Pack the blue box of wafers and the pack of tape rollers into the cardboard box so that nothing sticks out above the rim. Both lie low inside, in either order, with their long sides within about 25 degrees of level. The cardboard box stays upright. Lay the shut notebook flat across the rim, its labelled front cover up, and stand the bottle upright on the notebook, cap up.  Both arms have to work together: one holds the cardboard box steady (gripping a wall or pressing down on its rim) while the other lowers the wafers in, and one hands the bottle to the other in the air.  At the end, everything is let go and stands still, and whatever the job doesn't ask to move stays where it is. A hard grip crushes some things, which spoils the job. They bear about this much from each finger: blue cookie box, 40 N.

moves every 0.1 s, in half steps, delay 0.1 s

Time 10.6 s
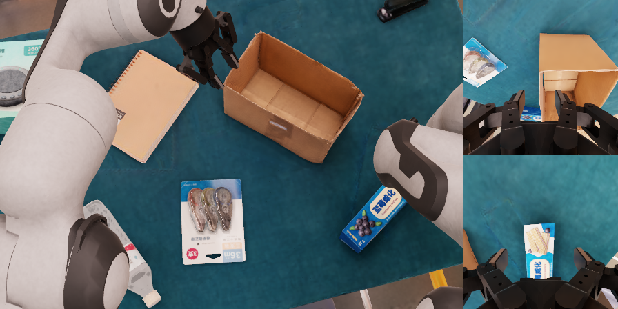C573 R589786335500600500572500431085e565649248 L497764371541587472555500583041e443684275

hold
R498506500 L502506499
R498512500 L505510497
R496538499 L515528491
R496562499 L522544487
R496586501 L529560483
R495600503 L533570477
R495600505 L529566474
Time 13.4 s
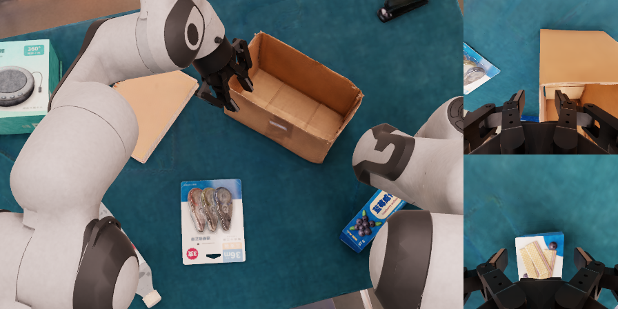C573 R588807335500600500572500431085e561656268 L504779366541587472555500583041e446684275

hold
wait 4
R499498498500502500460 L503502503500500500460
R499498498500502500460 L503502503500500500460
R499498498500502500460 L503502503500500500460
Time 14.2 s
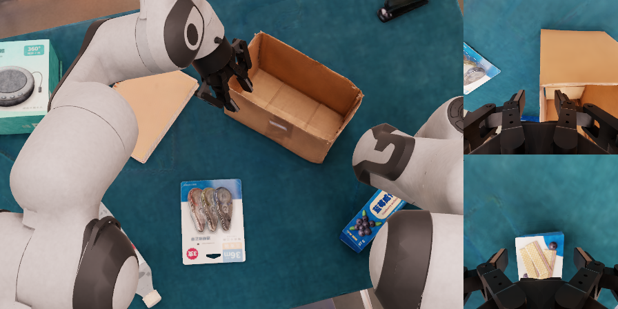C573 R588807335500600500572500431077e561656268 L504780366541587472555500583032e446684275

R499498498500502500460 L501502502500500500475
R499498498500502500460 L501502502500500500490
R499498498500502500460
R499498498500502500460
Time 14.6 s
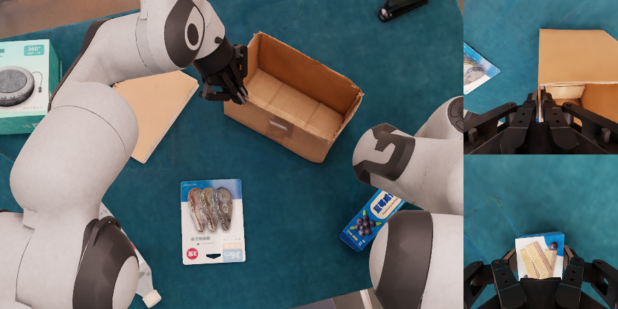C573 R588806335500600500572500431052e561656268 L505779366541587472555500583004e446684275

R499500498500500500460
R499500498500500500460
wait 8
R500496500
R500492500
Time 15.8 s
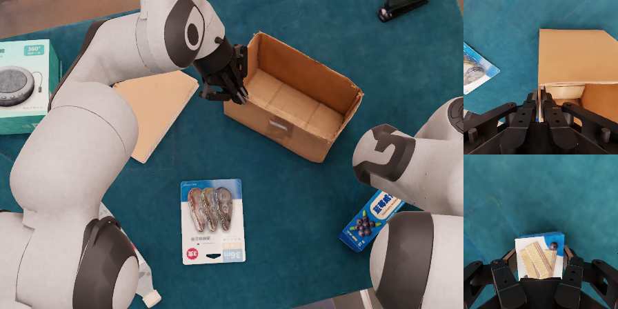C573 R588806334500600500572500430052e561655267 L505779366541587472555500583004e446684275

R500478500
R500464502
R497442497499502498490
R490424489497506497490
R471408474495518495490
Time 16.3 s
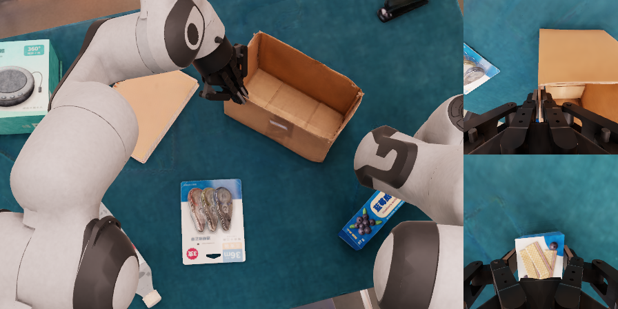C573 R588802335501600500571500429052e562654263 L505779366541587472555500583004e446684275

R455398460494528490490
R432392444493542486490
R416390433494552482490
R407384437496560476490
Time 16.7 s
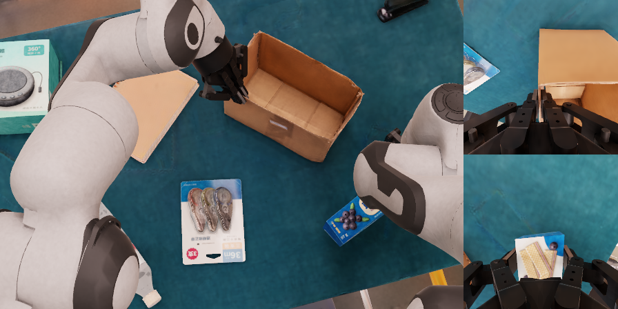C573 R581789330506600496557493418052e564649246 L505779366541587472555500583004e446684275

R407380445497562472490
R413376470500564469490
R420372490501564465490
R432370524501564463490
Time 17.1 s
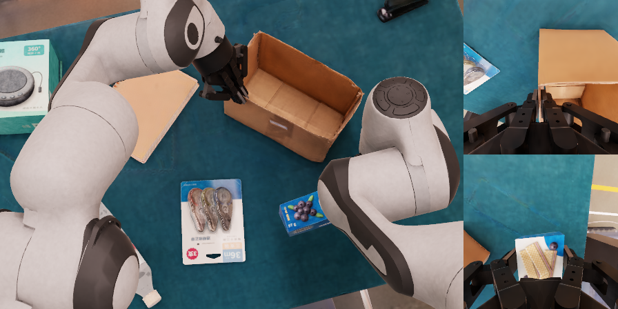C573 R564773321515598490526486404052e565648228 L505779366541587472556500583004e446684275

R435368552502564461490
R442372582503566464490
R443380603503566464490
R451398622503564466490
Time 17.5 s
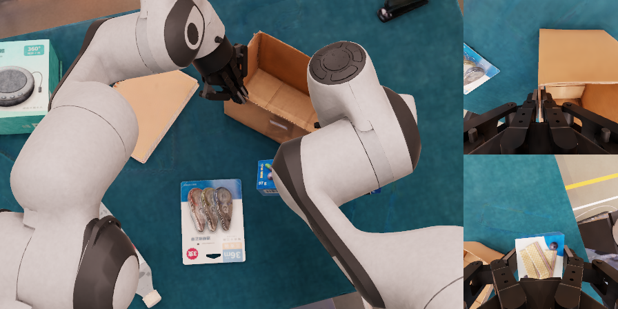C573 R554753324529595487490489401052e562648225 L505779366541587472556500583004e446684275

R456412633501562465490
R468434628500554469490
R478448620499546471490
R491466595498530477490
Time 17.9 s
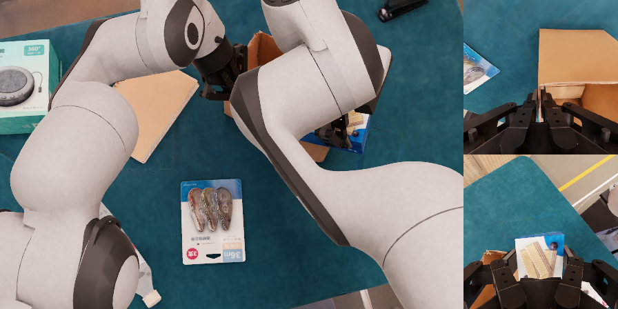C573 R547738338537591480459497409052e556648239 L505780366541587472556500583004e446684275

R499476570497520481490
R505486545496510484490
R507490529497504489490
R507490520498502491490
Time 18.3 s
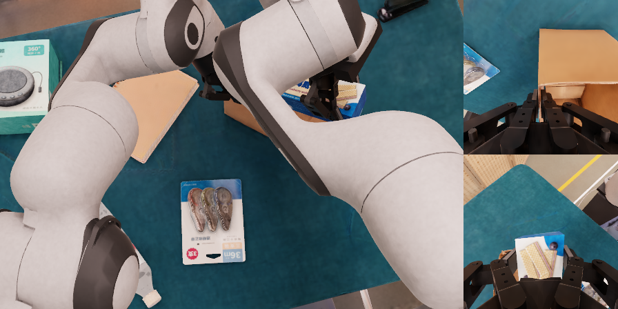C573 R545736346540588476449499414052e553650251 L505780366541587472556500583004e446684275

R508492518498500491490
R508492518498500491490
R508492518498500493490
R506496518497500495490
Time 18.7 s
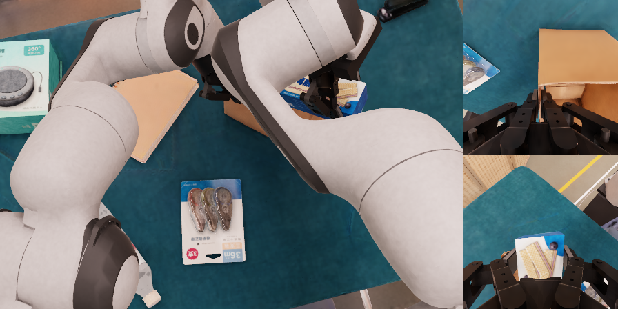C573 R546735347541588476449500414052e553650251 L505780366541587472556500583004e446684275

R504500516
R504502509
R503502505
hold
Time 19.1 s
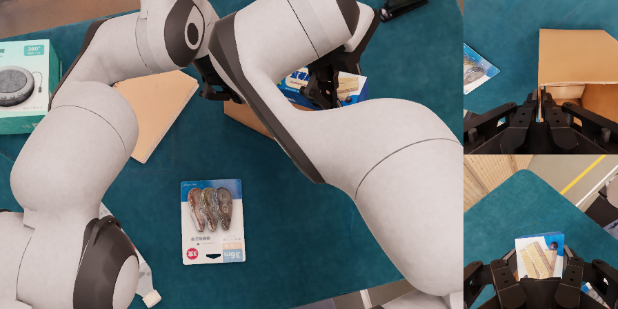C573 R546735349543587474448500414052e552651254 L505780366541587472556500583004e446684275

hold
R501496496
R501498496
R501498496
R501498496
R501498496
R501498496
R501498496
R504504501
R507510506
R519530523
R527548542502500500490
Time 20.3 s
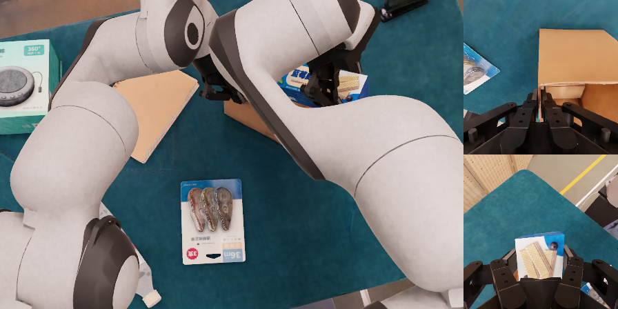C573 R547735349543587474448500415052e552651255 L505780366541587472556500583004e446684275

R529572557
R527592565503498503490
R512608559
R496616550
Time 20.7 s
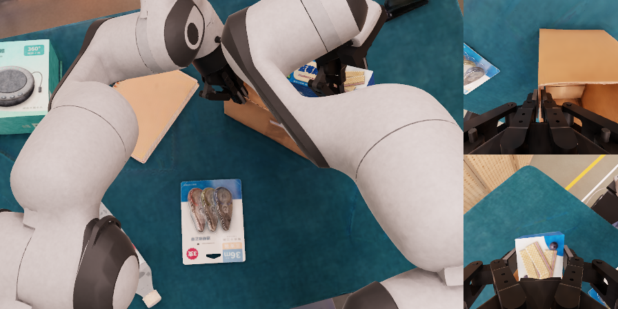C573 R550742355542587475447501415052e552652260 L505780366541587472556500583004e446684275

R482620539
R473622532501498502490
R471618526
R467616523503502503490
